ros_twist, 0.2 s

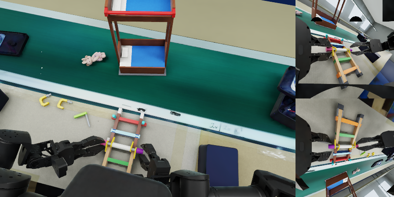R 240 4 40, 45 50 -73, 85 0 53, 37. L 227 183 41, 53 -69 -50, -72 -5 -69, 22. Camera 126 -43 881, 38 10 -92, 25 -97 0

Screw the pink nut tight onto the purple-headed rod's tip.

right_twist: {linear: {x: -0.003, y: 0.029, z: -0.003}, angular: {x: -0.04, y: 0.00, z: 0.02}}
right_gripper: {position: 0.035}
left_twist: {linear: {x: 0.000, y: 0.000, z: 0.000}, angular: {x: 0.00, y: 0.00, z: 0.00}}
left_gripper: {position: 0.000}
